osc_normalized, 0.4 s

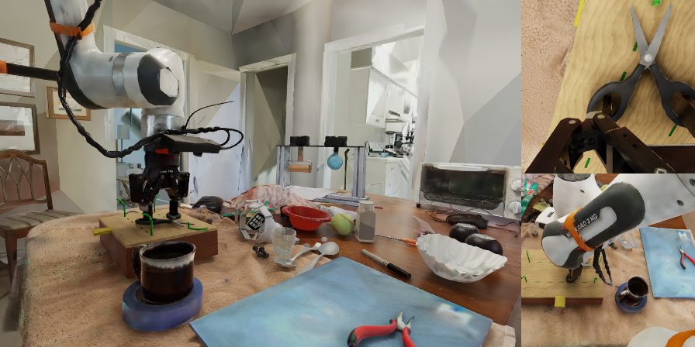R 402 171 80, -1 -1 -100, -96 -29 2, 61. Camera 166 -401 233, 68 73 -9, 74 -68 3

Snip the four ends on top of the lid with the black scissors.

[-0.018, 0.155, -0.005, 0.001, -0.010, -0.137, -0.45]
